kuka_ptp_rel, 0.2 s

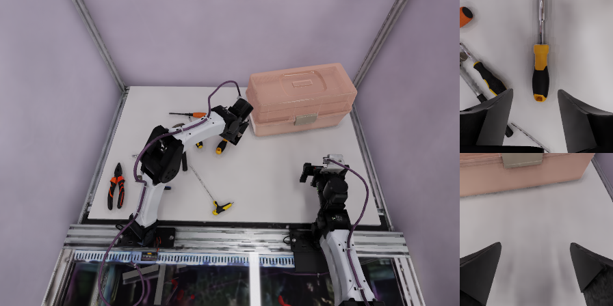R joints 0 15 0 3 3 -1, 249 -314 115, 98 -6 -18, -5 -100 3, 92. L joints -41 123 101 -43 -21 -7, 401 36 92, 55 3 -83, -41 -86 -30, 62. Camera -205 -8 944, 52 2 -85, 3 -100 -1

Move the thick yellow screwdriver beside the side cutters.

L: PTP_REL {A1 0.13, A2 0.32, A3 -0.07, A4 0.41, A5 0.08, A6 0.13}
L: GRIP(60.9)
